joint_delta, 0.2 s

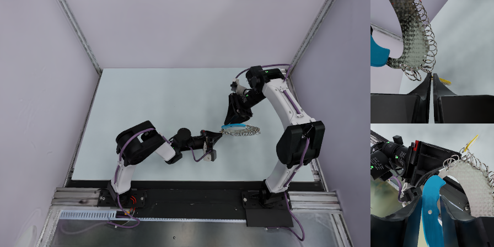R joints 10 101 95 -82 -38 6, 268 -145 209, -9 60 -79, 8 -79 -61, 27. L joints -52 119 42 74 28 56, 261 -120 104, 17 -99 -3, -57 -7 -82, 2. Camera -171 14 939, 51 2 -86, 2 -100 -2

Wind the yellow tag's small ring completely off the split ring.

R522522530464548441473 L535504523449634618498
